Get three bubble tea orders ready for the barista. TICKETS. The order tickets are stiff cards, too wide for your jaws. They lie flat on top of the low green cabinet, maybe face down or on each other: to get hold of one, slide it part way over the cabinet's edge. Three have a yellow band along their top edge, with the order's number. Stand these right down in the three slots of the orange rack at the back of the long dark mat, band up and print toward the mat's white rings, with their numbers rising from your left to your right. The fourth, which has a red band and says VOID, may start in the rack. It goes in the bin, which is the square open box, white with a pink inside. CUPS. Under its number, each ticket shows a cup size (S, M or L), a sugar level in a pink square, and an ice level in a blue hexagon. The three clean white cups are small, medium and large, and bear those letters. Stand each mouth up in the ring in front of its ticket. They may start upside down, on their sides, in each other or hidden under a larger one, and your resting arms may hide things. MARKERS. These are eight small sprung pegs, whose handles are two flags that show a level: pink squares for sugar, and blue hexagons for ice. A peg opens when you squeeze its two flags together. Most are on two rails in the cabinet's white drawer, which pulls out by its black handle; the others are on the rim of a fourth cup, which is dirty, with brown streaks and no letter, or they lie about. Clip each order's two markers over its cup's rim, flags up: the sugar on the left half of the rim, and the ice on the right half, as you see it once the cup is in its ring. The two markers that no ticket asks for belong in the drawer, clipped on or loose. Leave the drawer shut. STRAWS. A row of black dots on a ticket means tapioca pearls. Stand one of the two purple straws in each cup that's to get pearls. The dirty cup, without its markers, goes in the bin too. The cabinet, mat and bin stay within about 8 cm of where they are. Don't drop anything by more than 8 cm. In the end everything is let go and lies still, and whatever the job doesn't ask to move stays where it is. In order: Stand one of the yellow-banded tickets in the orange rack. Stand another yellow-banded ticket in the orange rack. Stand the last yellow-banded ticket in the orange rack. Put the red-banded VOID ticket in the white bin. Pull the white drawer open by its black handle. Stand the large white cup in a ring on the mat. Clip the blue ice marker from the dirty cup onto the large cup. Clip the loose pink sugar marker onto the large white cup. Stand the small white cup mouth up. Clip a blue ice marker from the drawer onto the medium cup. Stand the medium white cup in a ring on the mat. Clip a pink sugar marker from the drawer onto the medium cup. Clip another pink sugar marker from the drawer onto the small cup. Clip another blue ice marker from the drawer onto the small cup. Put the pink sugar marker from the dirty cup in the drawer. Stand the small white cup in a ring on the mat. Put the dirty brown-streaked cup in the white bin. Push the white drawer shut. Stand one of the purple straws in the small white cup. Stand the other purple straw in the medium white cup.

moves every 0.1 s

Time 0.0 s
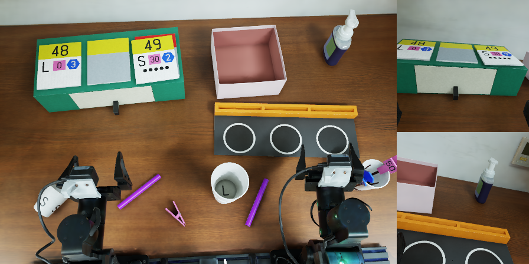C569 R576680313506509599597477496099 L446675306497505600599488503098

L499498508498500500460
L499496515496500500460
L498493527493500501465
L497483535493500501483
L498479528496500501492
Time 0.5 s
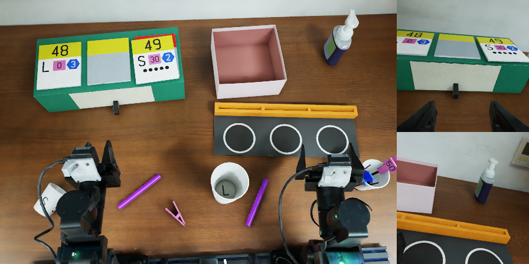C569 R576680313506509599597477496099 L446677315497517599599488505043

L498480530496500502500
L497478535496500502500
L496476538496499503500
L496477540496499503500
L495479541496499503500
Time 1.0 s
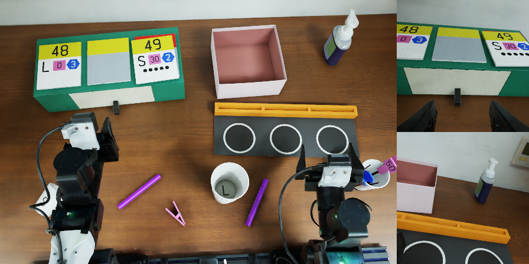C569 R576680313506509599597477496099 L444675329497530595599489507043

L496477545495500503500
L498482531497500502500
L498485531497500502500
L497487536495500502500
L496488545493500503500
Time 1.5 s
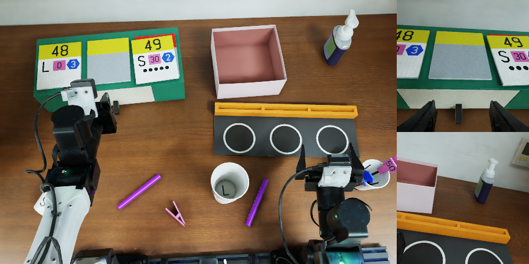C569 R576680313506509599597477496099 L443673343496542591599491508043

L498487534497500503500
L498489534497500503500
L498492537495500502500
L497494546494500502500
L498493534497500502500
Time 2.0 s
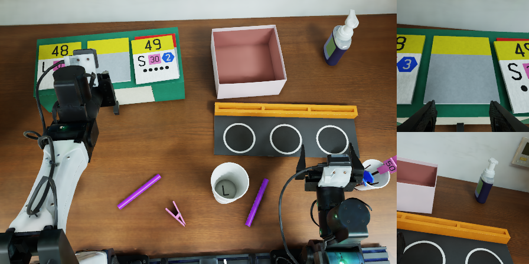C569 R576680313506509599597477496099 L441674358495552585599493510043

L498495534496500503500
L498497537495500503500
L497499546494501503500
L498499534496501502500
L498500534496501502500
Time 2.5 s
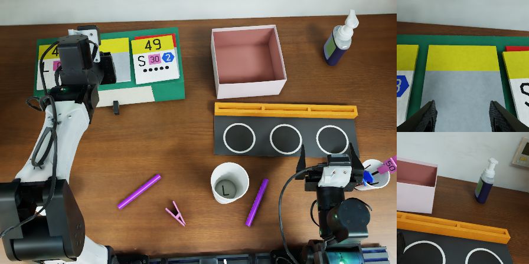C569 R576680313506509599597477496099 L440677370495561579599495510043

L498501537495500502500
L497504545494500502500
L497509545493500503500
L498509542495500503500
L499506537496501503500
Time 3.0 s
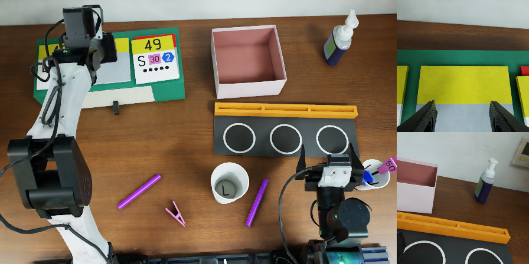C569 R576680313506509599597477496099 L439683386494571570599497512043

L499503529498501502500
L500501525499501502500
L500501521499500502500
L500502519499500502500
L500502517499501502500
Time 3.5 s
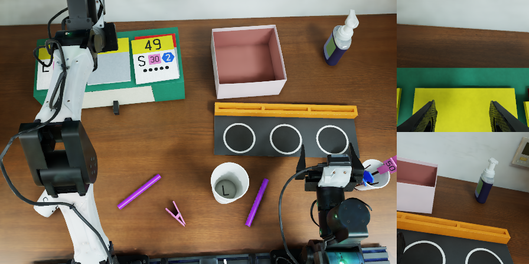C569 R576680313506509599597477496099 L438685393493574567599498512043

L501502515
L501502514499501502500
L501502513
L501503514499501501500
L501503511
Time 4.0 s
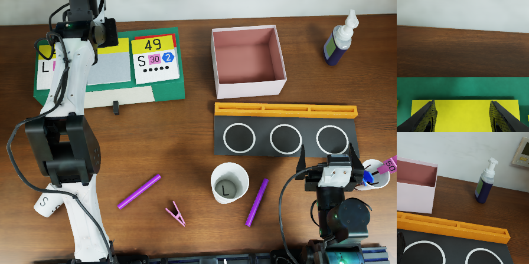C569 R576680313506509599597477496099 L438686397493576564599499512043

L502502509
L502500506
L502499506
L502500505
L502501505
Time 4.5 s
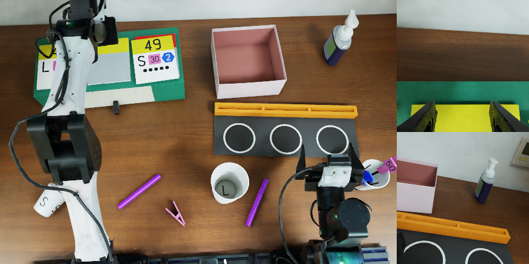C569 R576680313506509599597477496099 L438686398493576564599499512043

L502502504
L502501503
L501499502
L500498501
L499498501
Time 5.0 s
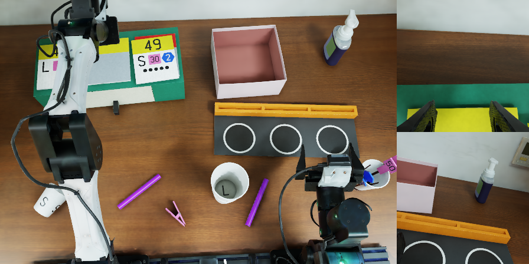C569 R576680313506509599597477496099 L438687398494576565599500510043

hold
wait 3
L499508506
L498515512
L498521512
L498524509500500501500
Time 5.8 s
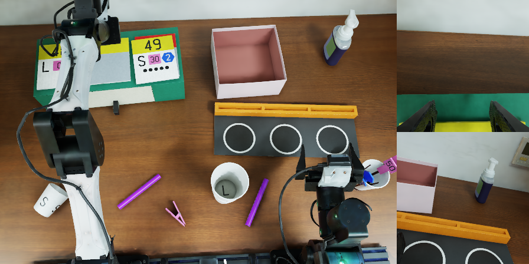C569 R576680313506509599597477496099 L438691402493576565599500511043

L499517505
L499512500
L500513492
L501511488
L501505485
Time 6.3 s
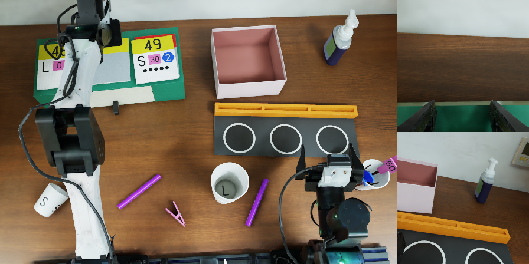C569 R576680313506509599597477496099 L438695403493574567599500511043

L501502480
L502502477497500500500
L502502476497500500500
L502502476
L502502476
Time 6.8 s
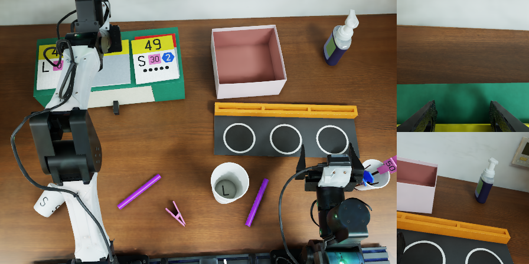C569 R576680313506509599597477496099 L438694398493574567599500511043

L503503476
L503503476
L503503476
L503503477
L503503479
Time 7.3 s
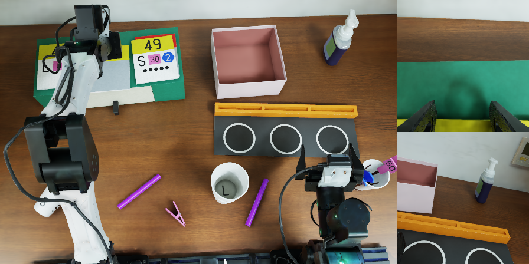C569 R576680313506509599597477496099 L439694393493574567599500511043

L503504480
L503504480
L503504480
L503504482497500500500
L502504485
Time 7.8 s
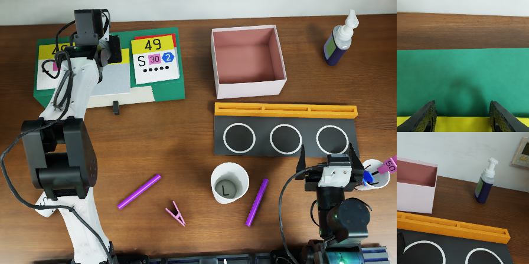C569 R576680313506509599597477496099 L439694390492574567599501511043

L502504487
L502504487
L502504487
L502504488
L502504491
L501504494
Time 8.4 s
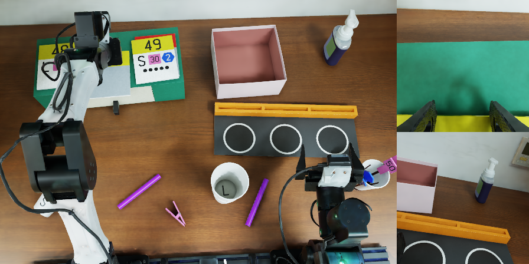C569 R576680313506509599597477496099 L439694388492574567599501511043

L501505495
L501504497
L501504497
L500504498
L500504498
L500504499
L500503499
L500503499
L500503500
L500503500
L500503500
L500503500
L500503500
L500503500
L500503500
L500503500
L500502500
L500502502
L500501504
L500499506
L499497509
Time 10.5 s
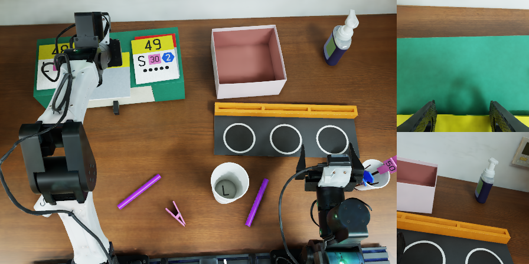C569 R576680313506509599597477496099 L439694387492575565599501511043

L499492511
L499486513
L499477511
L499468510504500500500
L499468511506500500500
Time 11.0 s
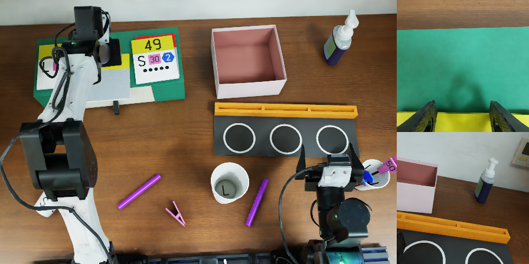C569 R576680313506509599597477496099 L439694386493580559599502510043

L499469515508500500500
L499471516509500500500
L499472517509500500500
L499473516509500500500
L499473516509500500500
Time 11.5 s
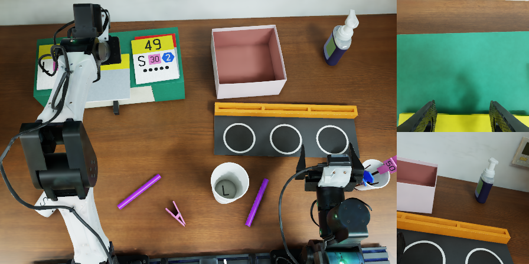C569 R576680313506509599597477496099 L439692387492579560599501510043

L499476513508500500500
L499482510506500500500
L499489505504500500500
L500494503
L500497500
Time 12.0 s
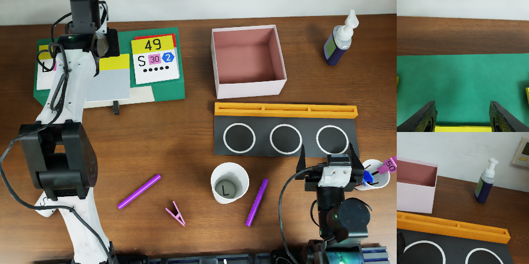C569 R576680313506509599597477496099 L439687390492576565599501511042

L500498499
L500498499
L500498499
hold
L500498499
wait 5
L493493490500501505515
L487488481501503510515
L481484470502504516507
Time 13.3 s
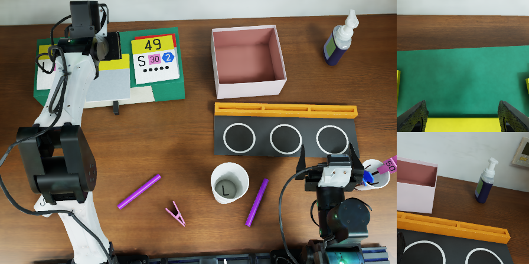C569 R576680313506509599597477496099 L439686386492575566600504508056

L476481465502505521500
L475485469501503519500
L472492467500503521500
L471498463500503522500
L475502466498502520500
